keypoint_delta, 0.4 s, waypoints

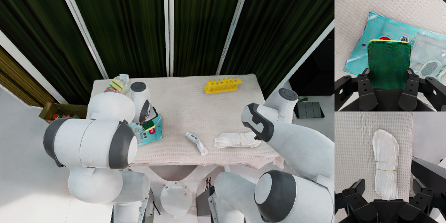R 443 912 403, 0 100 0, 1 0 -100, 85. L -136 993 499, -1 100 -1, -84 -2 -54, 51. Camera 1098, -1 87 49, 100 1 0

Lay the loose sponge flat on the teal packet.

R500500500500500505500500496 L416496451536502525468500482
